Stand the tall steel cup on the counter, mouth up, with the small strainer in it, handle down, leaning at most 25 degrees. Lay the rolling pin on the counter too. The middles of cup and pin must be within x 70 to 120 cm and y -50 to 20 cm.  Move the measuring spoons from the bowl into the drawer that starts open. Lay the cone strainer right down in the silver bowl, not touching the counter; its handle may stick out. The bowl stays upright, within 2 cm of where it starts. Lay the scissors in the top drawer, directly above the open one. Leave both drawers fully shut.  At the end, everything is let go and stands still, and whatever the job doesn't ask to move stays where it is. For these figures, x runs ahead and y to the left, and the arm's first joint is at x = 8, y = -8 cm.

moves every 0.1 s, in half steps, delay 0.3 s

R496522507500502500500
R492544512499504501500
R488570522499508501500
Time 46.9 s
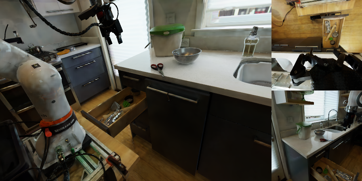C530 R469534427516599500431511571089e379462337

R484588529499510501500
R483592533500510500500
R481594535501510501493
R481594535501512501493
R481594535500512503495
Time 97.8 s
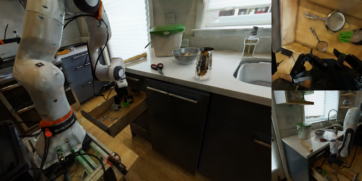C530 R455647447495599487540514590089e440481408

R502526510
R502524510
R500518511
R500512511
R500506511
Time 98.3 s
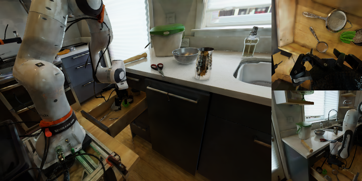C530 R455651447495599487541514590089e441483410

R502504510
R502504510
R502504507
R500504506
hold
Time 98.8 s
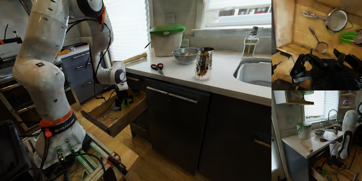C530 R455652448495599487540514590089e442485411

hold
hold
hold
hold
R505512494506502497500
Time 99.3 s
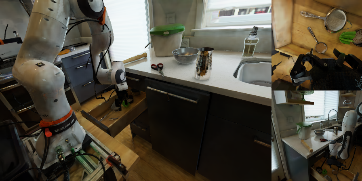C530 R455652449496599487541513590089e442486412

R511526488511506491500
R515546478515510487500
R513560471516512485500
R505548474511508491500
R501548482505504494500
R500542489504502496500
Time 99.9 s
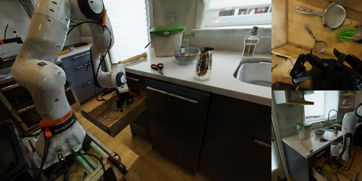C530 R459657448502600495545504589089e441489415

R504532496
R504532498
R504532501
R504530501
R504526501
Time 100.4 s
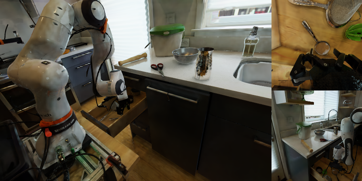C530 R459665445505600498546500589089e439497422

R503522500
R503518500
R503514500
R501512501
R501512501
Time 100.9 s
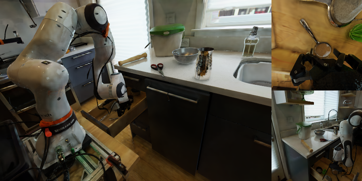C530 R459669445505600498546500589089e440501424

R501512501
R500512500
R501512499
R501508499
R501506499
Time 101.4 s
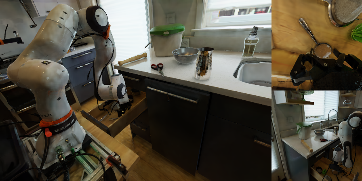C530 R459671445505600498546500589089e440503425

hold
hold
R501504499
R500508500
R500508500
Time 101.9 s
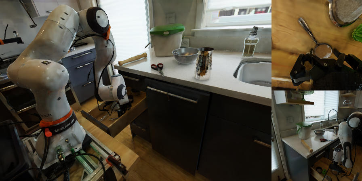C530 R459672445505600498546499589089e440504425

R500506497
R500506497
R500506497
R500506497
R500506497
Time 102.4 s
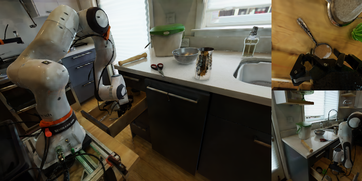C530 R459672445505600498548499588089e440504426

R500506497
R500506497
R500504497499500501495
R500502497499500501495
R498502496499500501494
R497504494
R497504494
R498504496
R498504496
R498502496
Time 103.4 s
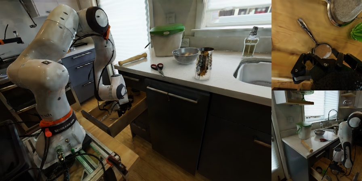C530 R460671445505600499548498588082e440503425

R498502496499498501494
R498500496499498501494
R498498496499498501460
R497500497499498501460
R497500497499498501460
R497500497499498501460
hold
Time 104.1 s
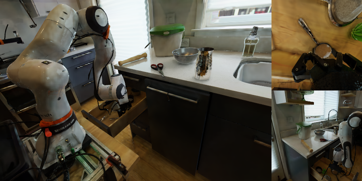C530 R460670445505600499548498588076e439503425

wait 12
R494486500
R492472500499494501490
R468472505499486501490
R448470509499476501490
R446470508499478501490
R444474505499478501490
R450476500499480501490
R459478497499480501490
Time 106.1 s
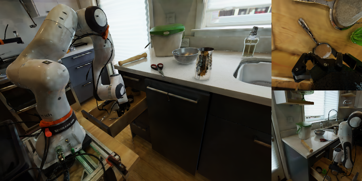C530 R455670447505600499542499591075e437503426

R472484495500484500490
R481492494500488500490
R488492492500492500490
R494492492500494500514
R494492492500496500514
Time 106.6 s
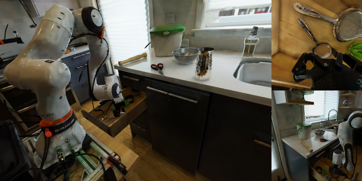C530 R448670448505600499534500594075e432502429

R494492492499496501514
R496492493500496500507
R497490494
R497488497
R497488497
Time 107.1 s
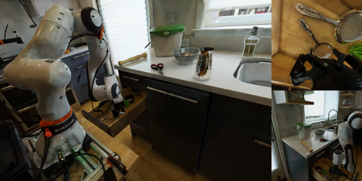C530 R448671448505600498533500594089e431503429

R499488499
R500488500
R500490500
R500492500
R501494499500484503500
